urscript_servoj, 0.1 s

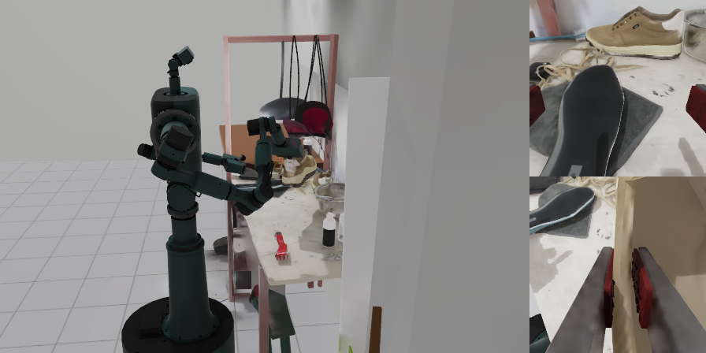R joints 152 -102 34 91 41 -83 -163, 436 41 257, 34 62 -71, 88 -48 0, 8. L joints -47 -72 151 -136 95 64 -72, 324 318 127, 95 8 -31, 8 -100 0, 84. Camera 79 -1766 855, 13 93 -34, 99 -14 0
servoj([2.6592, -1.7779, 0.6002, 1.5800, 0.7233, -1.4536, -2.8388]) # right
rq_move(231) # right
servoj([-0.8200, -1.2518, 2.6364, -2.3667, 1.6628, 1.1098, -1.2610]) # left
rq_move(7) # left

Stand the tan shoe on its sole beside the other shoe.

servoj([2.7406, -1.7264, 0.3856, 1.4732, 0.9124, -1.1736, -2.8876]) # right
rq_move(255) # right
servoj([-0.8116, -1.2678, 2.6283, -2.3710, 1.6603, 1.0996, -1.2511]) # left
rq_move(9) # left
